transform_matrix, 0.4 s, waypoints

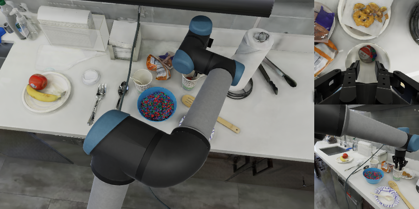R 736 -232 121, 6 -3 -100, -42 -91 0, 30. Camera 142 -74 950, 46 0 -89, 0 -100 0
matrix: 0.906 -0.420 0.058 0.736 -0.419 -0.908 -0.028 -0.232 0.065 0.001 -0.998 0.121; gripper: 0.030

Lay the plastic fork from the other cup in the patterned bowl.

matrix: 0.885 -0.463 0.057 0.736 -0.464 -0.886 0.002 -0.229 0.050 -0.028 -0.998 0.167
